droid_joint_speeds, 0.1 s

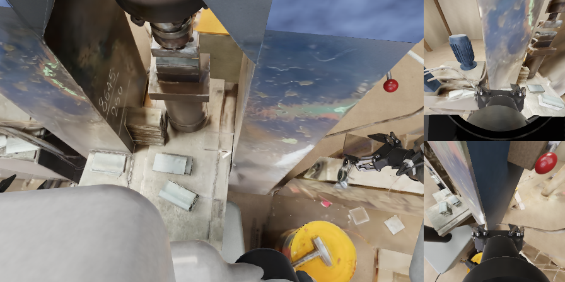R joints 68 -41 -85 99 11 -30 -78, 304 -562 321, 50 27 -82, 53 -84 5, 89. L joints 116 -68 -71 -135 -24 33 31, 297 335 310, 78 -21 -58, -26 -97 1, 89. Camera 73 -137 1192, 31 -3 -95, -9 -100 0

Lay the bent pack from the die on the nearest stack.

[-0.62, 0.01, 0.03, 0.25, 0.25, 0.35, 0.45, 0.00, 0.00, 0.00, 0.00, 0.00, 0.00, 0.00, 0.00, 0.00]
